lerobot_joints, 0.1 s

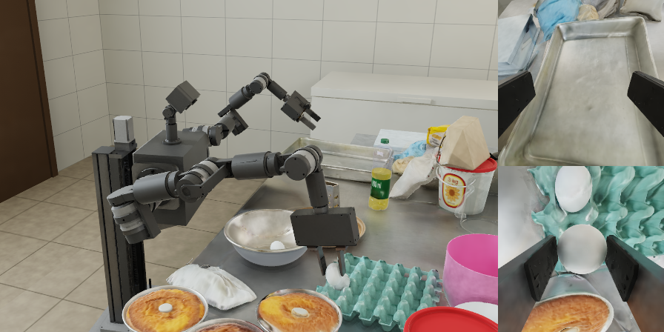R joints 21 73 91 6 -7 90 -91, 654 -477 106, 24 -7 -97, 93 -28 25, 42. L joints -97 -2 58 -111 -85 79 -9, 526 614 193, 78 -2 -62, -14 -98 -15, 86. Torso joints 377. Base. Head 0 44. Camera 660 -1647 806, -18 92 -34, 98 19 0
{"right_j1.pos": 21.4, "right_j2.pos": 73.1, "right_j3.pos": 90.8, "right_j4.pos": 6.1, "right_j5.pos": -7.0, "right_j6.pos": 89.9, "right_j7.pos": -90.6, "right_grip.pos": 49, "left_j1.pos": -97.2, "left_j2.pos": -2.0, "left_j3.pos": 57.6, "left_j4.pos": -111.4, "left_j5.pos": -85.1, "left_j6.pos": 79.2, "left_j7.pos": -8.5, "left_grip.pos": 100, "t1.pos": 377.1, "forward.pos": 0.0, "left.pos": 0.0, "turn_left.pos": 0.0, "pan.pos": 0.0, "tilt.pos": 44.0}

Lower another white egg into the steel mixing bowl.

{"right_j1.pos": 24.2, "right_j2.pos": 73.2, "right_j3.pos": 90.3, "right_j4.pos": 9.5, "right_j5.pos": -7.0, "right_j6.pos": 88.0, "right_j7.pos": -90.4, "right_grip.pos": 46, "left_j1.pos": -97.2, "left_j2.pos": -2.0, "left_j3.pos": 57.6, "left_j4.pos": -111.4, "left_j5.pos": -85.1, "left_j6.pos": 79.2, "left_j7.pos": -8.5, "left_grip.pos": 100, "t1.pos": 377.1, "forward.pos": -0.1, "left.pos": 0.1, "turn_left.pos": 0.0, "pan.pos": 0.0, "tilt.pos": 43.9}
